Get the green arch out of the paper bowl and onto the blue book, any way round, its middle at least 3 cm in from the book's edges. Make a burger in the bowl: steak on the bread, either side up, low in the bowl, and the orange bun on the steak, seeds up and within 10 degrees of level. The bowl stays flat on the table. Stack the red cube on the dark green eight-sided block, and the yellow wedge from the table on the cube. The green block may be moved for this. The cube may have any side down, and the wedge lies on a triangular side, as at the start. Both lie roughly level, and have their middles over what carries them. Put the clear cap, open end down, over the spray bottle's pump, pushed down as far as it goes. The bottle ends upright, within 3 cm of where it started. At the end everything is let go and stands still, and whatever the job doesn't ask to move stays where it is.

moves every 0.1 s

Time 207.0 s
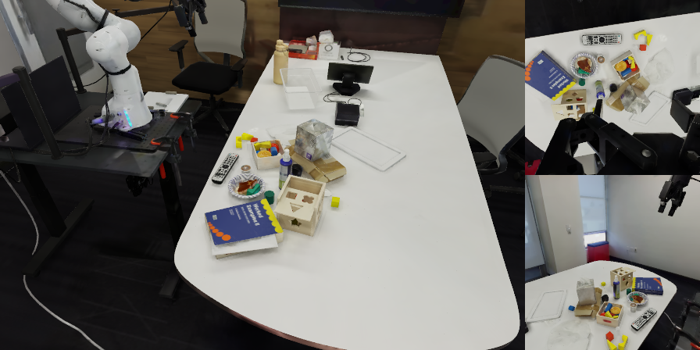C539 R447591550527596508531484594087e316538586

R507511493500501502500
R515523486499502504500
R522543480499503504500
R526559474499503504500
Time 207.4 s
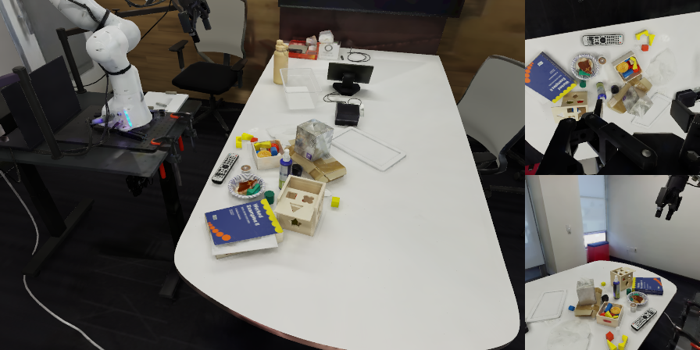C539 R450597548525597508533484593087e321536585

R525570472498503505500
R524574471498503505500
R523574472498502505500
R522573472498502504500
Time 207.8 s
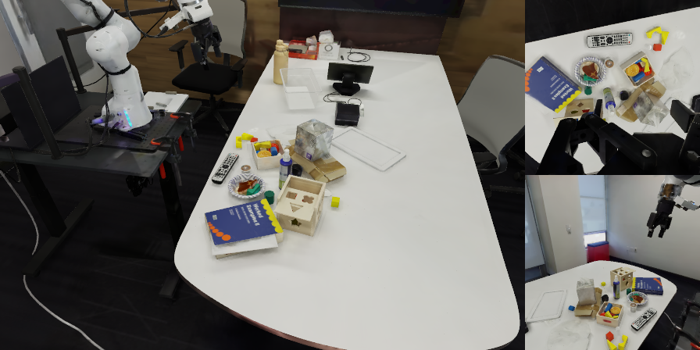C539 R457619542520598507537486592087e335529581

R523572472497502504500
R523572472498502504500
R524572473498502505500
R525573474499501505500
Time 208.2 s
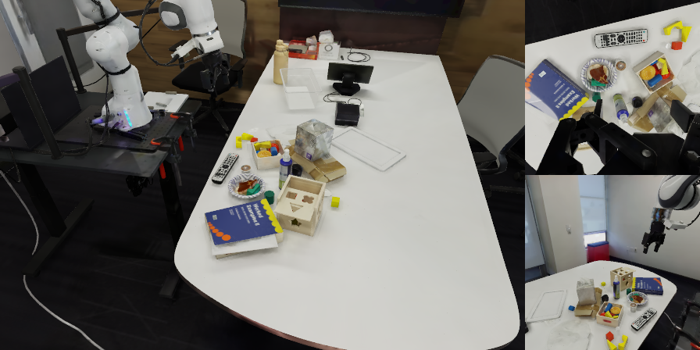C539 R462641535516599504541490591087e354526576

R528573476499501504481
R531572475499502504481
R532572474499502504483
R533573472499502504493
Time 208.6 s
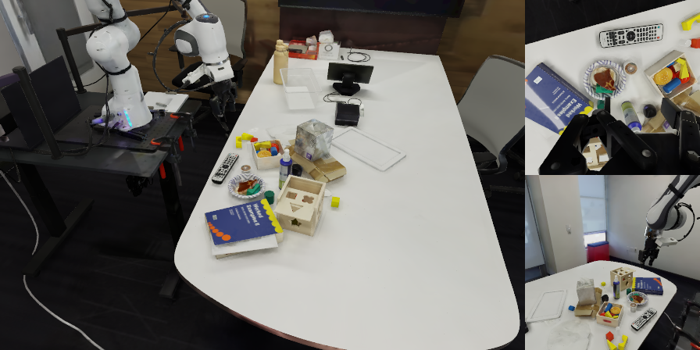C539 R468662530511599503543492590068e377527570

R533574471499502504500
R534575471499502504500
R534575472498502504500
R535576473498502503500
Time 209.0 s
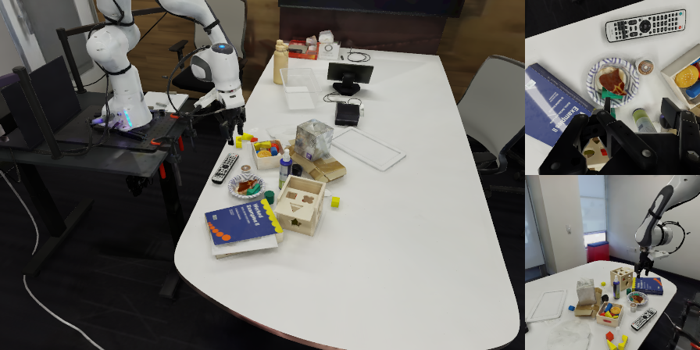C539 R474684524506600502546496589068e400537565

R534576473499501503500
R534577472500501502500
R533574471500502502500
R533572472
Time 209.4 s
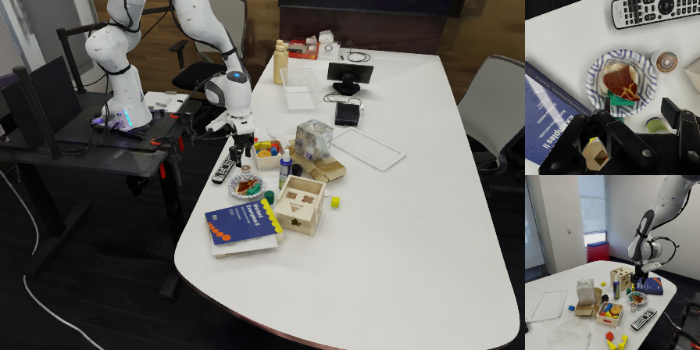C539 R480705518501600501548499588068e418552560

R530561476500502501500
R527551480
R523535484500502500500
R520524488
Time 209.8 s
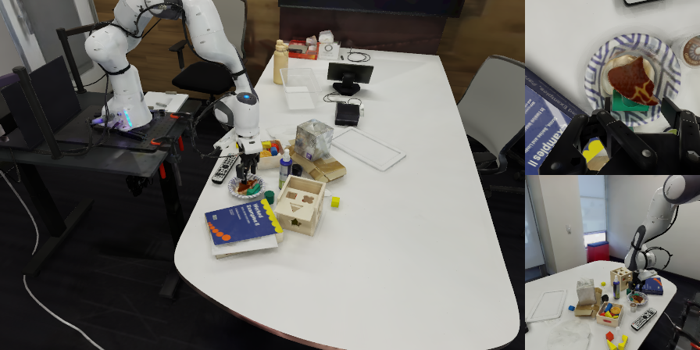C539 R485720513499600500548501588068e427565556

R516512492
R512505494
R509500496
R507499496
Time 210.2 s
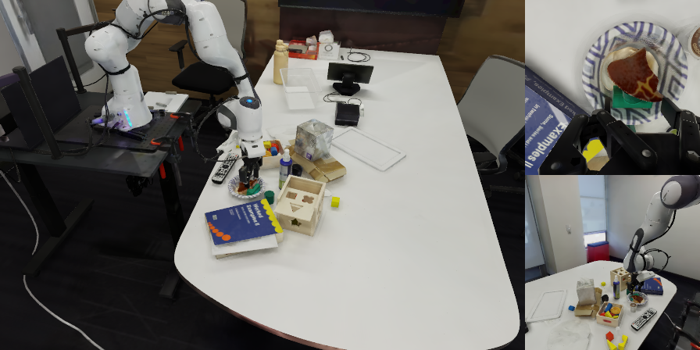C539 R488723512499600499548501587068e429569555

R505499498
R503500500
hold
R500501502
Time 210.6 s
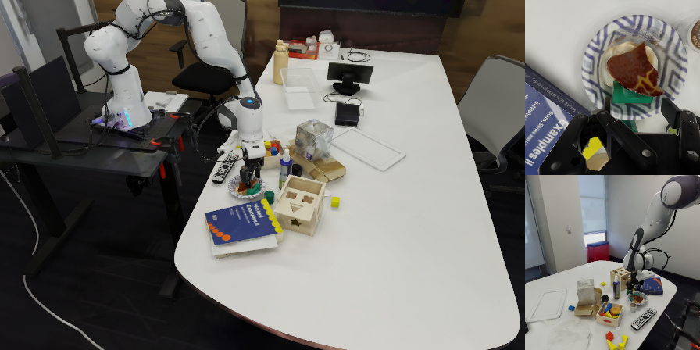C539 R489722511500600500550500587068e429569554

hold
hold
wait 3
R499507500
R499513500
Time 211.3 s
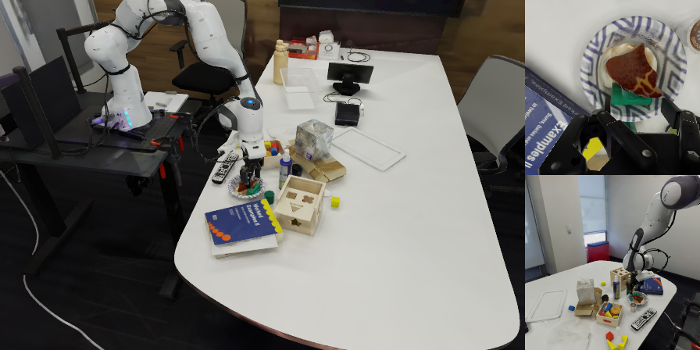C539 R489723512500600501550499587068e429570554

R499518501
R500518500
R502516498
R503513497
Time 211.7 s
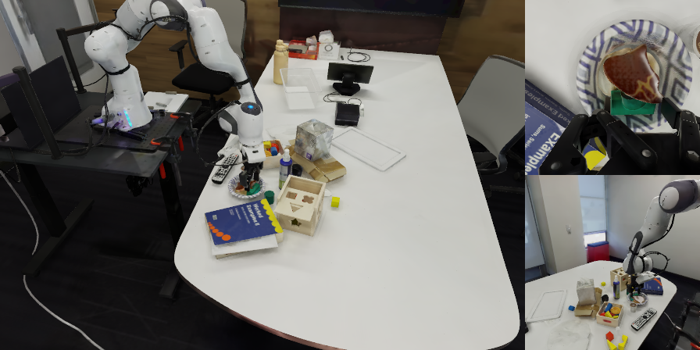C539 R488728513498600502550499587068e430573553

R504512496
R503511496
R502511496
R501511496497500498500
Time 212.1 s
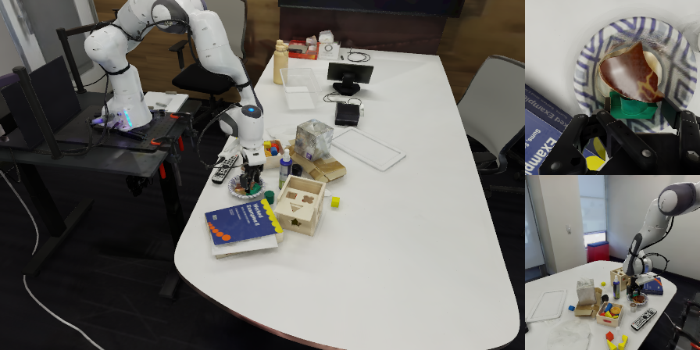C539 R488730513498600502550499587068e431575553

R502509496497500498500
R502507497497499498500
R502507497
R501506497
R501506497
R501506497
